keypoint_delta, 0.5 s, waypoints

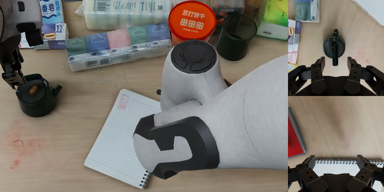R 74 840 316, 0 100 0, -38 0 -93, 85. L -263 726 416, 0 100 0, 25 -1 -97, 48. Camera 898, 0 90 44, 100 0 0

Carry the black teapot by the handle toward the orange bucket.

R500500500501500505498500496 L501538502500499496499500505
